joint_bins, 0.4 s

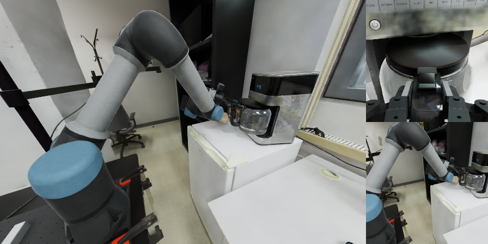R joints -163 -47 98 -198 -138 26, 708 166 197, 75 -55 -37, -59 -81 0, 28. Camera 162 -291 416, 35 84 -42, 91 -41 -7

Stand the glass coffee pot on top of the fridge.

133 123 138 127 124 133 1
